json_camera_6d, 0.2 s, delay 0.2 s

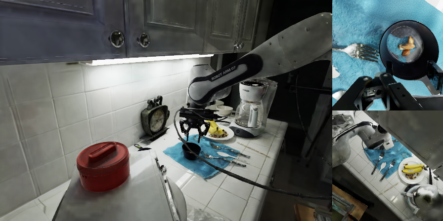R 128 137 853, -3 94 35, -98 -10 20, 46. Camera 506, 2 -94 -34
{"arm": {"position": [0.128, 0.137, 0.853], "rotation": [-0.219, 0.334, -0.917, -0.975, -0.102, 0.196], "gripper": 0.046}}

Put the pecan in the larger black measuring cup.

{"arm": {"position": [0.132, 0.129, 0.845], "rotation": [-0.223, 0.328, -0.918, -0.975, -0.093, 0.203], "gripper": 0.083}}
